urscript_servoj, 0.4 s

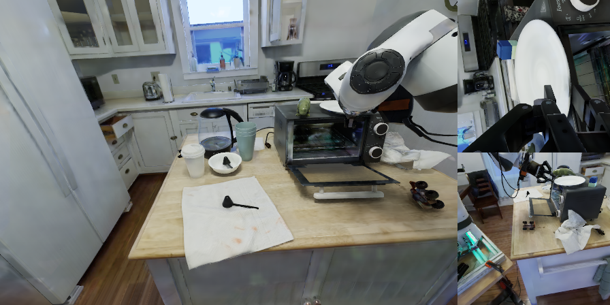R joints 0 2 -3 -139 -94 124 45, 534 -202 238, 34 -84 -42, -20 37 -91, 26. Camera 316 473 417, 71 -53 -46, -63 -77 -7
servoj([0.0016, 0.0342, -0.0601, -2.4222, -1.6374, 2.1722, 0.7815])
rq_move(180)

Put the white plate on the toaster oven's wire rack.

servoj([-0.0146, 0.0874, -0.0744, -2.3786, -1.6667, 2.2105, 0.8209])
rq_move(181)
